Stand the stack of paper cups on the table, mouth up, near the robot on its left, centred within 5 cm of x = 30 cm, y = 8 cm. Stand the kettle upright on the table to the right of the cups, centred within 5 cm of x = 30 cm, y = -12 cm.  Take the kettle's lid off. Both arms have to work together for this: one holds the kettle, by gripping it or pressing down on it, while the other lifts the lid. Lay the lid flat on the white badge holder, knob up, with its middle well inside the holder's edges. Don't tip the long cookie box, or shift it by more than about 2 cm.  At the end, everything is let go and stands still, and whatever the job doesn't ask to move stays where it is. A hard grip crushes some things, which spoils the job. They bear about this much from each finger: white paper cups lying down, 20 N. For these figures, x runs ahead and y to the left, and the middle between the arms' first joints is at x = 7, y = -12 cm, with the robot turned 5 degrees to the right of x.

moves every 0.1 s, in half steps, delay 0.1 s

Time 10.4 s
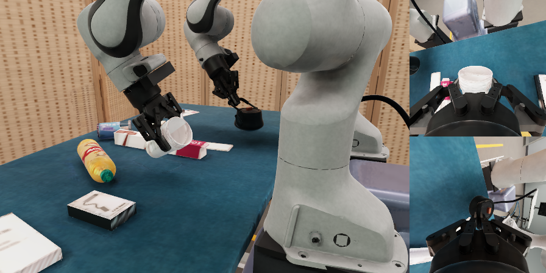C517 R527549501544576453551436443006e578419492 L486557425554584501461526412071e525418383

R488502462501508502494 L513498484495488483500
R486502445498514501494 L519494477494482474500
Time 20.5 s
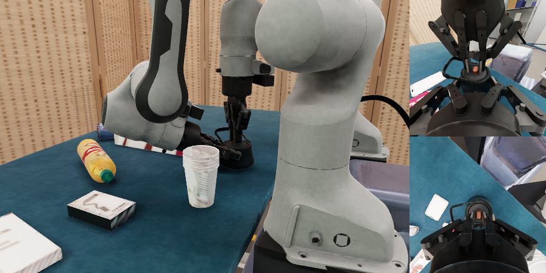C517 R522561443500600501528501404012e598415467 L520569441584541536539499408073e508431401

R500500500500500500488 L500500500500500500460
R500500500500500500488 L500500500500500500460
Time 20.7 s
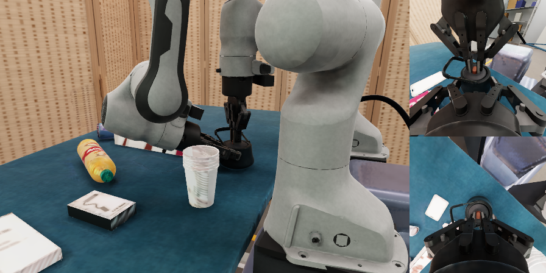C517 R522561443500600501528501404012e598415467 L520569441584541536539499408073e508431401

R500500500500500500488
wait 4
R500486500
R500470500
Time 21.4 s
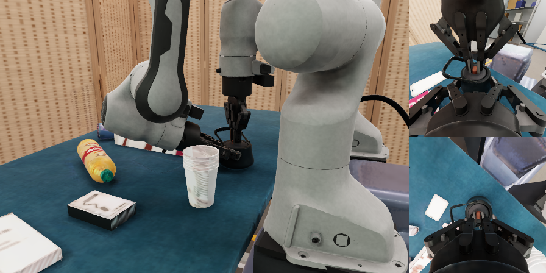C517 R522561443500600501528501404012e598415467 L520569441584541536539499408073e508431401

R500456500
R502456499
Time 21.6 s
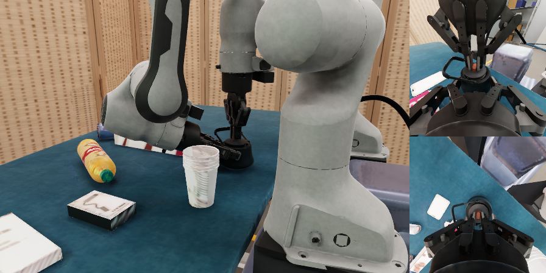C517 R521556443500600501528501404012e604416466 L520569441584541536540499408073e508431401

R504466498
R501474497
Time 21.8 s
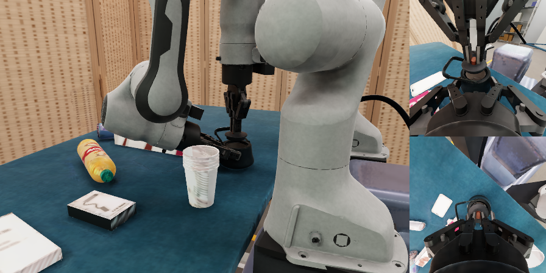C517 R522554443500600501528501404012e608416465 L520569441584541536540499408073e508431401

R501478497
R503482497
